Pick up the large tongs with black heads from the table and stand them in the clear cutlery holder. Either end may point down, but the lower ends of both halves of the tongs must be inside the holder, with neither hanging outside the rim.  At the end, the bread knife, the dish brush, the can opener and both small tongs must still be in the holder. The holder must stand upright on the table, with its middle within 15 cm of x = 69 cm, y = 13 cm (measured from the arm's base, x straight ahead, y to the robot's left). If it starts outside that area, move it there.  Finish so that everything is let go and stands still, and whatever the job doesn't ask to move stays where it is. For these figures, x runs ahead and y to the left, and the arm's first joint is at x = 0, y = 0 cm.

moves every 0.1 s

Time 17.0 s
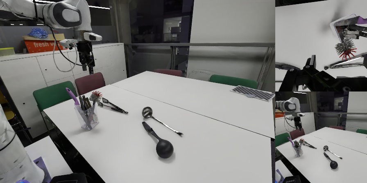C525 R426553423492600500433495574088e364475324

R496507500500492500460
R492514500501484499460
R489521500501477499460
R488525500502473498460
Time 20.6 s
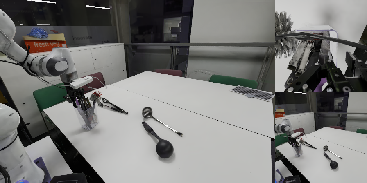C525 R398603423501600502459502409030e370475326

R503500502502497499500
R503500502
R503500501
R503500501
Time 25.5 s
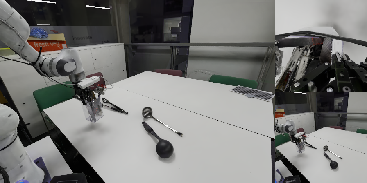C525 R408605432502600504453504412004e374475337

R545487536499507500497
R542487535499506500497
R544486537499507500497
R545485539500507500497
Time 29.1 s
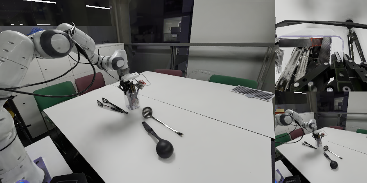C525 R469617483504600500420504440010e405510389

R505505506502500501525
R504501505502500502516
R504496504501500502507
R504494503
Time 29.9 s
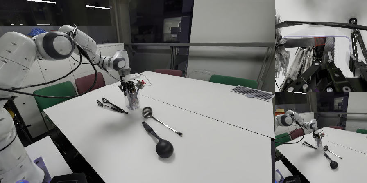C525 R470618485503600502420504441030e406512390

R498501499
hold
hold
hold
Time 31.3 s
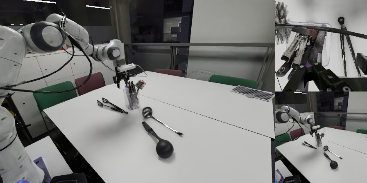C525 R461601483506600497423503436071e400503385

R460505472492497492521
R462510475491496490512
R459514477491495489500
R468510482493497490500
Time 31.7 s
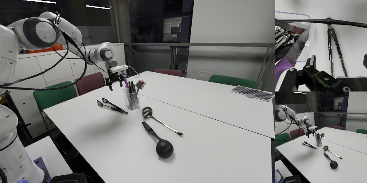C525 R449604480512599488427501431088e394500385

R472515491494497490500
R477520498494496490500
R478526503493496489500
R484524504494497491500
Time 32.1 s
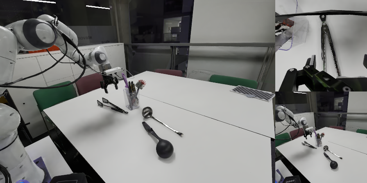C525 R441609480518597483431501428088e391500387

R486528510494497491500
R490530516493497490500
R491531521493496489500
R494526520494497490500
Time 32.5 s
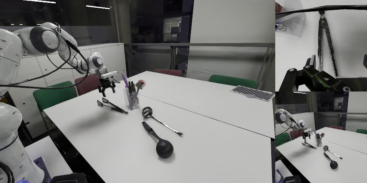C525 R434619483525594477435499424088e388507393

R495524520495497491500
R497520518496498491500
R500516516496499492500
R501513515497499492500
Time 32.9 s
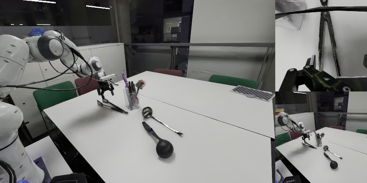C525 R431626488529592474437498422088e386515399

R501510513498499492500
R502508511498499492500
R502506509498499493500
R503505509498500493500
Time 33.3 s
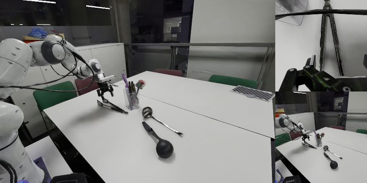C525 R430629490531591472438497421088e385519402

R503505509499500493500
R503505509499500493500
R503503507499500494500
R504501505500500494500
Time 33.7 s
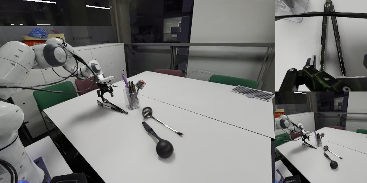C525 R429632492533590471439497421088e385523403

R505499504500500494500
R506497502500500494500
R506497502500500494500
R505497502500500495500
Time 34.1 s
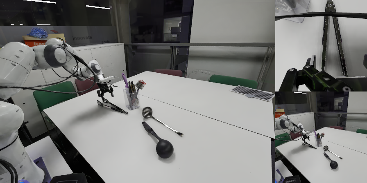C525 R429631492534589471439498421088e384524404

R503498501500500496500
R502499501
hold
hold
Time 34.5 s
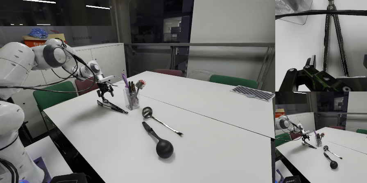C525 R430631493537588471439500421088e383524404

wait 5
R492512505
R486523510500499500500
R485525511
R484529511501498500500
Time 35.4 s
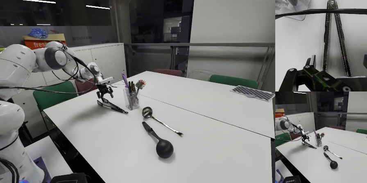C525 R428636494538588471439499420088e382528406

R486528511
R489525511
R493522511
R495519511
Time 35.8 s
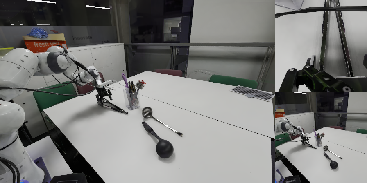C525 R425642495538587470440499420088e381533408

R497516510
R497514509
R497511508
R497510508
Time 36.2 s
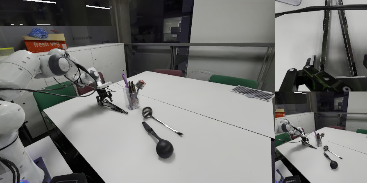C525 R424646495539587470440499420088e381536409

R497510507
R497508507
R497506506
R497504506502499501460
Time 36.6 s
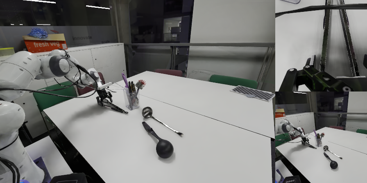C525 R424647496539587470440499420087e381537409

R497503506502499502460
R497503506502499502460
R497502505502499502460
R498502504502500501460
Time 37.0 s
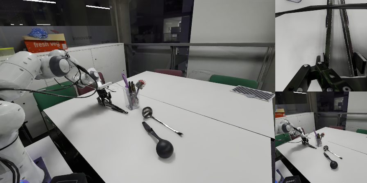C525 R424647497539588471440500420053e381537409

R498502502501500501460
R499502500501500501460
R499502498500500501461
R499502497500500501470
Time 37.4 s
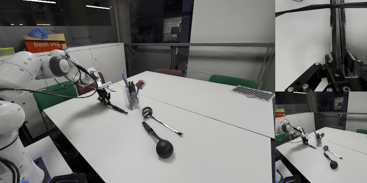C525 R424646498539588472441501419029e381537409

R499502497500500501471
R499502497500500501472
R499502497500500501472
R499502497
R499502497
R499502497
R499502497
R499502497
R499502497
R499483497500501502490
R500463497
R505442497506503506490
R510424496510504509490
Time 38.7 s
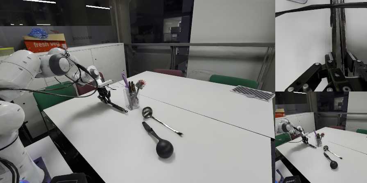C525 R425640500537589475440503420029e383533407

R514414491514506513490
R516412487517507516490
R515415483518507518490
R513419480519507518490
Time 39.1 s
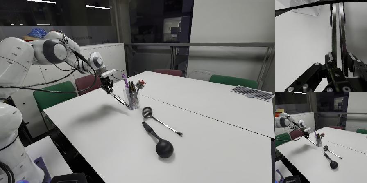C525 R432617503524597490433509426029e389516399

R511422480519507518490
R510424481520506518490
R509424482520506518490
R510425483520506517490
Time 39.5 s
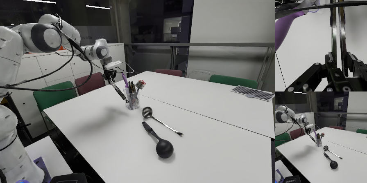C525 R438595503507599510426512434029e395502386

R511425484520506516490
R511425485521506516490
R511425487521506516490
R512426488521506516490
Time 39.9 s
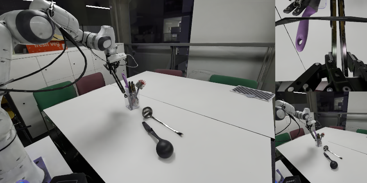C525 R444575502494596528420512442029e397494377

R516430489521507516490
R519433490521507515490
R528444490521507515490
R535453492521506515490
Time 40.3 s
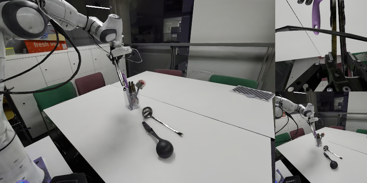C525 R453554501481584551412509453029e400489368

R535469493518505513490
R530481496514503509490
R521487499510502507490
R513491503508500505490
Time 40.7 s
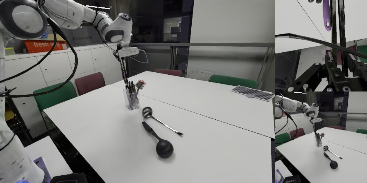C525 R463549499477575562409507459029e403489365

R510491505507500505490
R509491505507499504490
R509491504506499503490
R509491504506499503490
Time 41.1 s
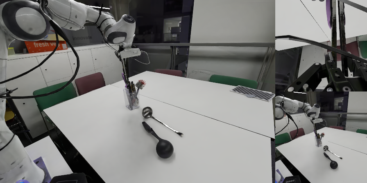C525 R466549499476572565408506460029e405490366

R508490503506499503490
R508490503506499503490
R505491503505499503490
R502492503504498502490
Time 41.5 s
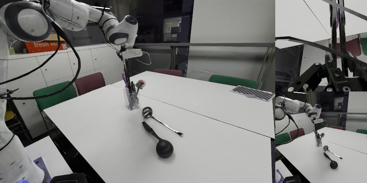C525 R469549499476569568408505462029e407491366

R499492503503498501490
R498492502503498501490
R498491502503498501490
R498492501503498501490
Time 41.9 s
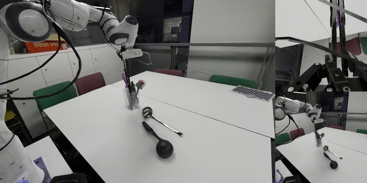C525 R469548500475569569408505462029e407491366

R499493501502498501490
R499496500
R499498499
hold
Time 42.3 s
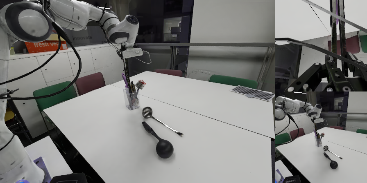C525 R469546500474567569408505460029e407491366

hold
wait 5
R501510498
R501520495
R502531493
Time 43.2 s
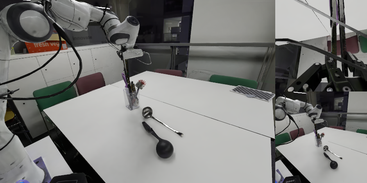C525 R469548500473567569409505460029e408492366

R503539491
R504546489
R504549489
R502537491
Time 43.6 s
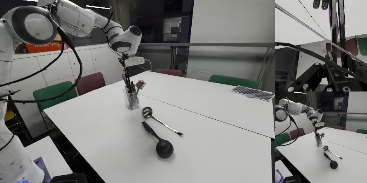C525 R470561498471567569409504459029e410494367

R501537491
R501538490
R500530491
R501534490
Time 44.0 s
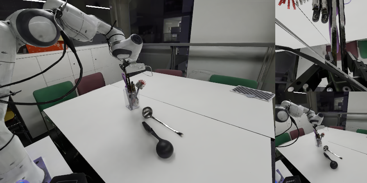C525 R471571496471567569409504459029e412495368

R501534490
R501531491
R500529492
R500525493
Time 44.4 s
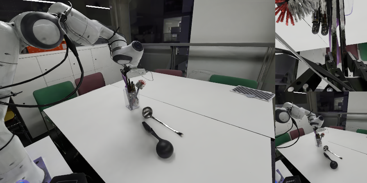C525 R472578495472567569409504459029e413497369

R500522493
R500520493
R500518493
R499513494
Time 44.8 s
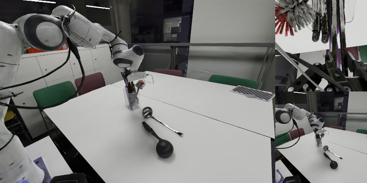C525 R473584494472567569409504459029e415498369

R498512494
R498511495
R498512495
R498514494
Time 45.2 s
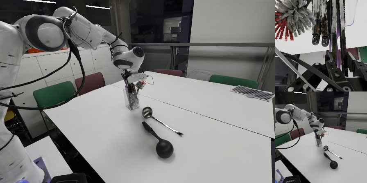C525 R473586494472567569409504459029e415499369

R498513494
R497510495
R497507495
R497505496
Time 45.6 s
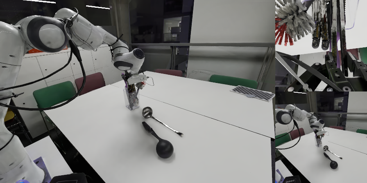C525 R473588493472567569409504459029e416499370

R497504496
R497504496
R497503495
R497501495
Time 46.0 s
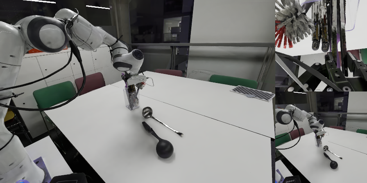C525 R473590493473567569409505460029e416499370

R497499496
R498497496
R499496497
R499496498
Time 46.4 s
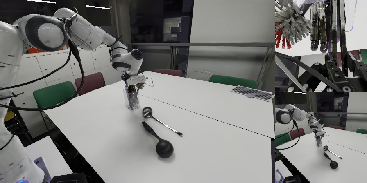C525 R472590492474567569408505460029e415499369

R500498499
hold
hold
hold
